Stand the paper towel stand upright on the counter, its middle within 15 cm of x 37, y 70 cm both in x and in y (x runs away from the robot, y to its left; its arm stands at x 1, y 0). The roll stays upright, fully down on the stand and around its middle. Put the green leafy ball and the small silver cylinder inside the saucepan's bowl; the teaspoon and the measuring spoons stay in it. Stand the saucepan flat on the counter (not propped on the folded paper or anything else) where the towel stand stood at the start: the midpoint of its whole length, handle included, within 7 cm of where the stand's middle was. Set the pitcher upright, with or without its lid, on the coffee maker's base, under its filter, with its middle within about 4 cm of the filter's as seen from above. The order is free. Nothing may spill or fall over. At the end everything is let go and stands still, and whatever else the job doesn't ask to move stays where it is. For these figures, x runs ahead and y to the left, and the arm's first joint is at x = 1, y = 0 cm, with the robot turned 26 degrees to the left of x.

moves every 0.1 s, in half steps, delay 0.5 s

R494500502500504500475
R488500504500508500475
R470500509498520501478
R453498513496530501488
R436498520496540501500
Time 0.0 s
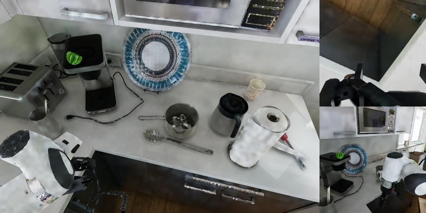C550 R422674311504599515403507477087e483568208

R428498526493548500500
R422498532492552499500
R422500535492554499500
R420500536492556499500
R420500536493556500500
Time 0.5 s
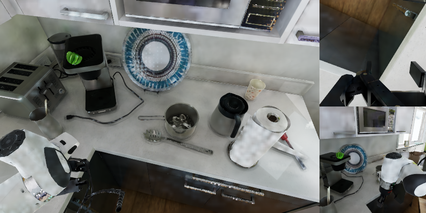C550 R417674311503599514401505489062e482569211

R419500537493556500500
R420498536493556500500
R419498534493556500500
R415500532493556500500
R414500531494556502500
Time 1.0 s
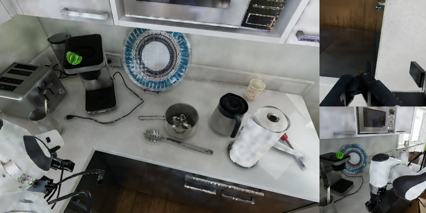C550 R402674315505599510402503521062e476570225

R414502531494556502500
R414504531494556502500
R417504531494556502500
R417510531496556501500
R418514533497556502500
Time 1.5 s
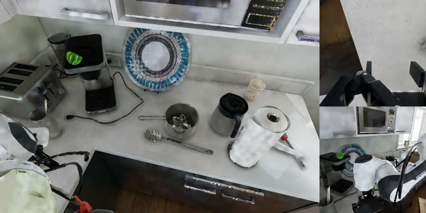C550 R387674320504600505415501553062e470574239

R422530532497552502500
R433540530497546500500
R450540525499536498500
R466542521498526497500
R477538516499520498500
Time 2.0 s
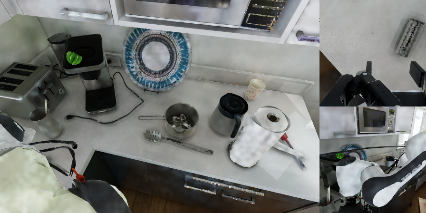C550 R371675324501600501438499579062e463581251

R484532516500516497500
R488526514502512499500
R488522514503510498500
R489518512503508498500
R491516511504506499500
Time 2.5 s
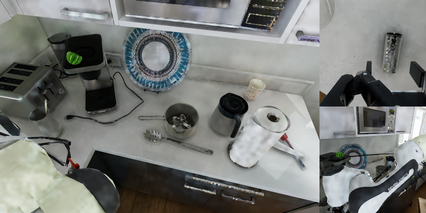C550 R362682326499600499456500590062e457589258

R492518510
R495520511
R500518510
R501514509
R500508507
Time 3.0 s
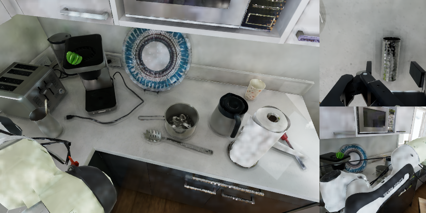C550 R360686327500600498461501592062e455591260

R502504506
R502502506
R501502504
hold
hold
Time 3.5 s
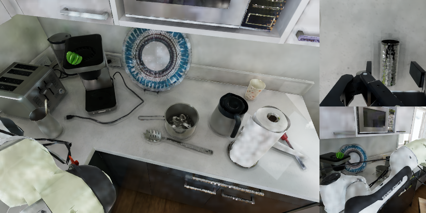C550 R359689327499600499461501592062e454592260

hold
hold
hold
R506512501
R509522503500496500500
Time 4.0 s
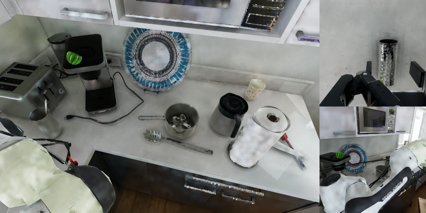C550 R359689328500600500462500593062e454593261

R509538503
R508550501
R506550498
R504544499
R503526498
R502512499
R502502499500496500460
R502498499500496500460
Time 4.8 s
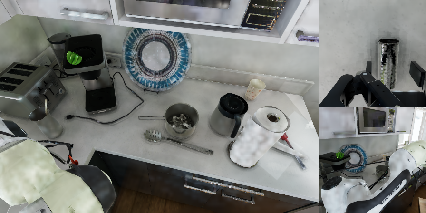C550 R360695329500600501462499593062e453593261

R503498498500498500460
R503498498498498501460
R503498498498498501461
R503498498498498501467
R503498498498498501467
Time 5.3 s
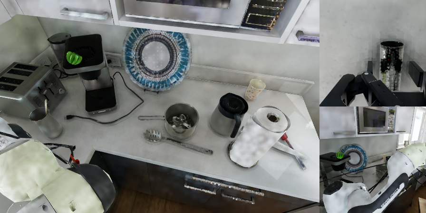C550 R360698329500600501462499592049e453595262

R503498498498498501467
hold
hold
hold
R502498496
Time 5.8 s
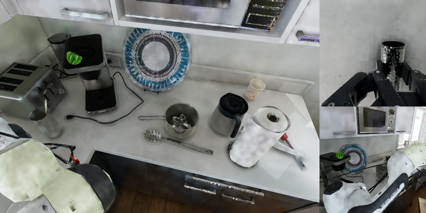C550 R360698329500600501461499592033e453595262

R501480494
R498464494
R498446494
R500436493
R503448493
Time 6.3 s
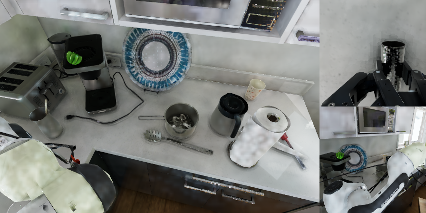C550 R361698330500600501461499592033e453594262

R503466493
R501482494
R501492494
R499496496
R498496494
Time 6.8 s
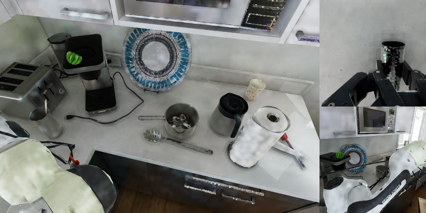C550 R361692330498600502461498592033e454593261

R498494497
R494494499
R494496502
R495500503
R495504503
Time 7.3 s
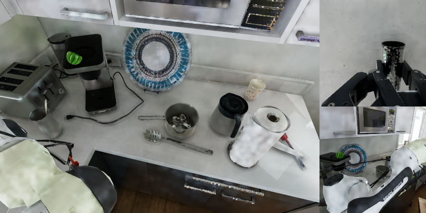C550 R361690329499600501461499592033e455591260

R497506502
R497506502
R498504501
hold
hold
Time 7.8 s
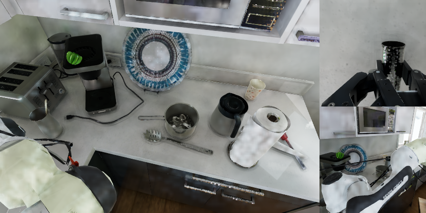C550 R361689329500600500461500592033e455592260

hold
hold
hold
hold
R511498505
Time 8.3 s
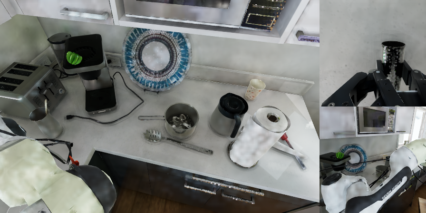C550 R361689329499600500461500592033e455592261

R524494510502498499490
R548486520
R571478528505496497490
R572476523505498497490
R584472519505498497490
R590472517505496497490
R597470517505496497490
R581476512505498497490
R584476512506498498490
R586476515508496497490
